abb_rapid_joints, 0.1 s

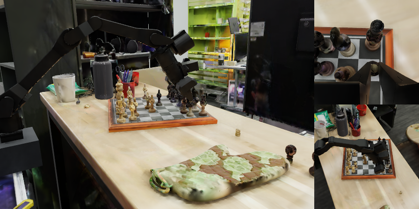R joints -20 137 122 -43 0 0, 556 -204 90, 49 -18 -85, -34 -94 0, 7. Camera -15 -892 324, 51 81 -28, 84 -54 -1
MoveAbsJ [-20.1,137.4,122.0,-43.0,0.2,-0.3], vmax, fine, tool0;
g_MoveTo 6.8;

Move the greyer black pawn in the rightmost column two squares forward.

MoveAbsJ [-20.0,137.5,122.8,-43.8,0.4,0.1], vmax, fine, tool0;
g_MoveTo 0.2;
